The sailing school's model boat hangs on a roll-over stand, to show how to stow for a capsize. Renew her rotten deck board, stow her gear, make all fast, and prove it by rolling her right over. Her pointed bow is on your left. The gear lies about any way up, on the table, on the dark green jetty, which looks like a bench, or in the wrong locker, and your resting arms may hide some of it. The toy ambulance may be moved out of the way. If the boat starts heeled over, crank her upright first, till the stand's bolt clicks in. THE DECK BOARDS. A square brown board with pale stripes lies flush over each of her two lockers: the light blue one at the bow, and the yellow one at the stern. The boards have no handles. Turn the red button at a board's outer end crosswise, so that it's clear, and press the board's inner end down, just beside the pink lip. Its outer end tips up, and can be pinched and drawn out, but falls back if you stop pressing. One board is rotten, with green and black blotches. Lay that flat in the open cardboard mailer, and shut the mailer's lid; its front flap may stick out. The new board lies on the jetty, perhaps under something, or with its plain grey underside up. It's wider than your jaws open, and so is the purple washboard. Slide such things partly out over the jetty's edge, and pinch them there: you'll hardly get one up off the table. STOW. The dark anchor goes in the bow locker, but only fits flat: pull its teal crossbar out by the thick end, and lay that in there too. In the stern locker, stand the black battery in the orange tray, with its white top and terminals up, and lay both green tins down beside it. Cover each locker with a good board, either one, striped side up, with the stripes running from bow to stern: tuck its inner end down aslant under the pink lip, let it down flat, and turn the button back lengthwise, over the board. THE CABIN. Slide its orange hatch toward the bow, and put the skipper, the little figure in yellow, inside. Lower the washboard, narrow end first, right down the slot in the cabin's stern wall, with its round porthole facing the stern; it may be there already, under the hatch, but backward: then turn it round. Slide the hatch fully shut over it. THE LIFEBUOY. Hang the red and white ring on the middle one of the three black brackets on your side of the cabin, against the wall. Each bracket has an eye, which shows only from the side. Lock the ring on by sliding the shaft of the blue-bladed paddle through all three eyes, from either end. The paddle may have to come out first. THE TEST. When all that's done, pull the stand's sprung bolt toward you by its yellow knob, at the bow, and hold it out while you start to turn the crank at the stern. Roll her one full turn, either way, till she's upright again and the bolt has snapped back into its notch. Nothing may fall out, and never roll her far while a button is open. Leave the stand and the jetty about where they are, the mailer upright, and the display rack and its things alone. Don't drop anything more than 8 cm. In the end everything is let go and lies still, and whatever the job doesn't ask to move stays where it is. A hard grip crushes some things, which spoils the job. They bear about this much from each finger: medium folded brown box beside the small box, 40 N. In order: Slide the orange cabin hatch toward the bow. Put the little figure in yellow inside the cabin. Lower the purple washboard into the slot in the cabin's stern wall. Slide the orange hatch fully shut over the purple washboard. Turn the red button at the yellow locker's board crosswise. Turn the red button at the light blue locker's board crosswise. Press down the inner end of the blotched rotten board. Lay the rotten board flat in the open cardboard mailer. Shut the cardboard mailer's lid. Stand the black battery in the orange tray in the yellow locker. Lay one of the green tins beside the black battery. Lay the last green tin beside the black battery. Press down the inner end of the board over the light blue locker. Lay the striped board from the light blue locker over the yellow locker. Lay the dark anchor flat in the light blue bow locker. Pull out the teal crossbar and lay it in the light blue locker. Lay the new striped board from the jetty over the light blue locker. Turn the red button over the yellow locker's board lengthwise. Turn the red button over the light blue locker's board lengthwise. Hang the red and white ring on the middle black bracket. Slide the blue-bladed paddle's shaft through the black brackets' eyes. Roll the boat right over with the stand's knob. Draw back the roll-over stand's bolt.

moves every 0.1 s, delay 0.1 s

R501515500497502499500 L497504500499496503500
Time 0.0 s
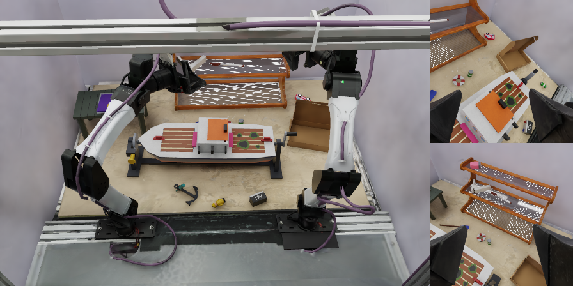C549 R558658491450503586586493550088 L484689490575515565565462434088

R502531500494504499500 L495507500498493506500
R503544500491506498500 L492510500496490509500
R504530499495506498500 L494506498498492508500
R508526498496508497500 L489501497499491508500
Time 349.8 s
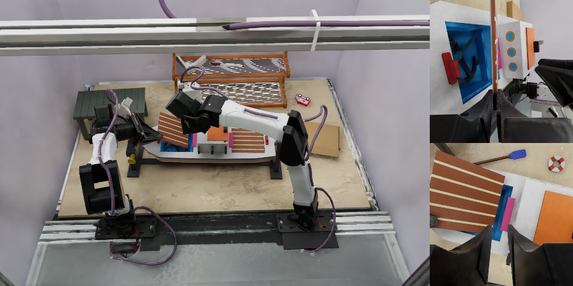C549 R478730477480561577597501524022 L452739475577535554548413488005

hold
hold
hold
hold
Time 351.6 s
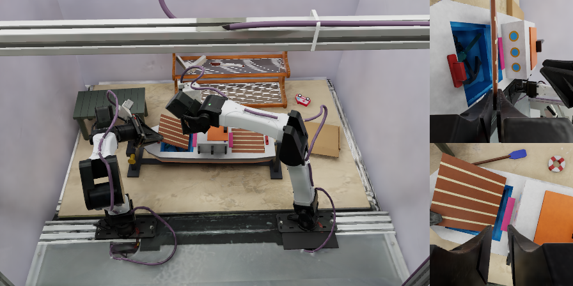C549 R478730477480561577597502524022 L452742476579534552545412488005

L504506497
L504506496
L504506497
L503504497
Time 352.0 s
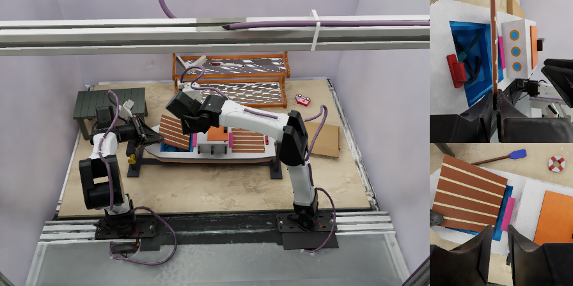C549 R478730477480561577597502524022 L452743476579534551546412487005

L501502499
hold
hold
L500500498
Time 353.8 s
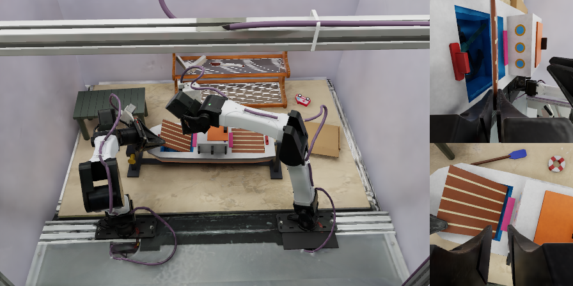C549 R478730477480561577597502524022 L454745473578537550546411494005

L498499501496497501496
L498499501496497501496
L498499501496497501496
L498498501498498501496
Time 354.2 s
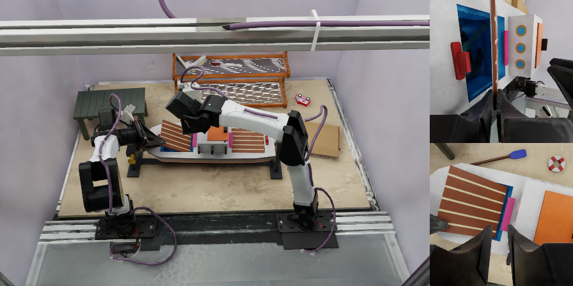C549 R478730477480561577597502524022 L454745473578538550546411497005

L498498501
L499499501
hold
hold
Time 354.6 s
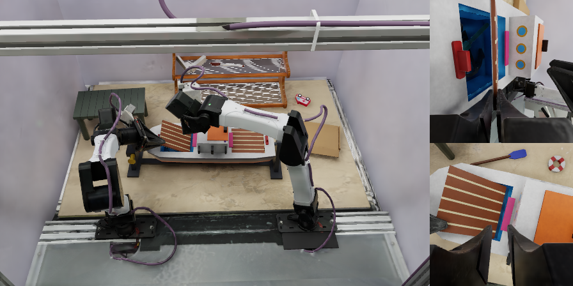C549 R478730477480561577597502524022 L454745473577540550546411499005

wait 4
L502501501
L505502501
L505502501
L506504501500501499496
L506505500
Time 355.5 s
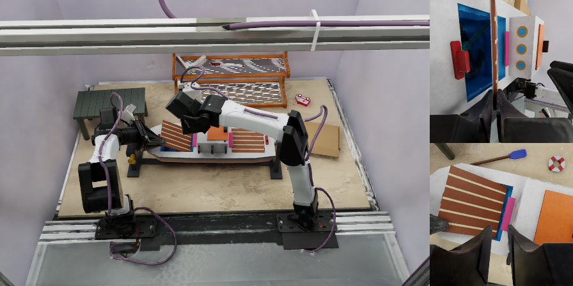C549 R478730477480561577597502524022 L454745473576541551547412500005

L505507500500501495496
L505509500501501493496
L504510500501502491496
L502509501501502490496
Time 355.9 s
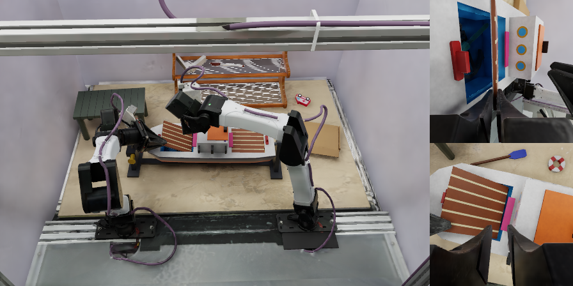C549 R478730477480561577597502524022 L455746473577539551545411501005

L501507501501502492496
L502505500501502493496
L501504499501502495496
L501503499502502496496
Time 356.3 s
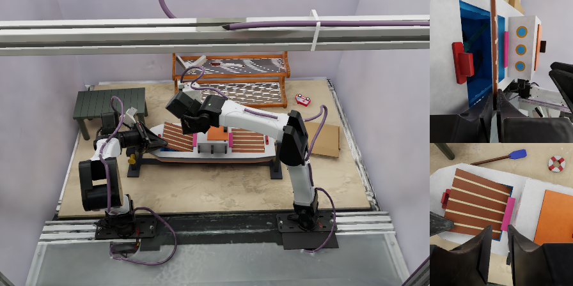C549 R478730477480561577597502524022 L456747473579536550541409501005

L501503499502502497496
L501503499502502497496
L500502499502502497496
hold
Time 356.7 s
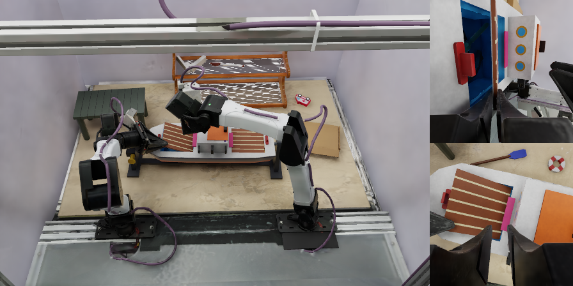C549 R478730477480561577597502524022 L456748473580534550539408500005

hold
hold
hold
L501500499500500500514
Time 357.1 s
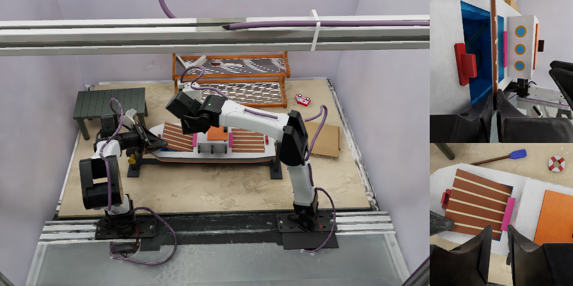C549 R478730477480561577597502524022 L456748474581532550537407499005

L501500499500500500512
L501500499500500500510
hold
hold
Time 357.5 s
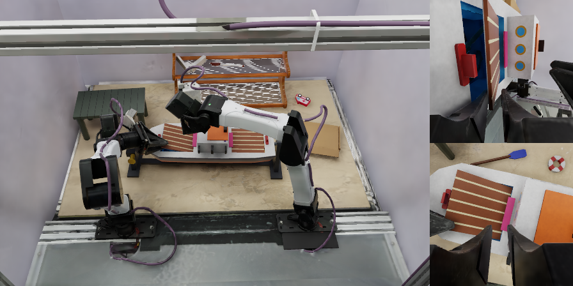C549 R478730477480561577597502524022 L456748474581532550537407499016

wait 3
L499503499
L499506499
L496505497
L494502496
L491499495
L491499492
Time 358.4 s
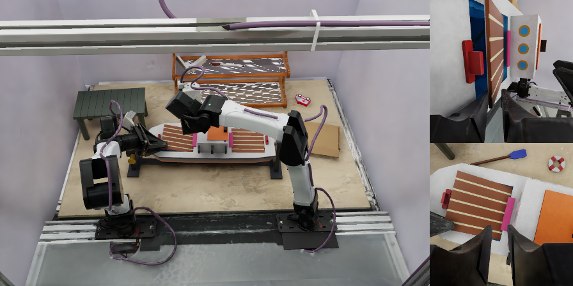C549 R478730477480561577597502524022 L455750473580532551537407500016

L492498489
L493497489
L493496489501503501500
L493495489501503501500
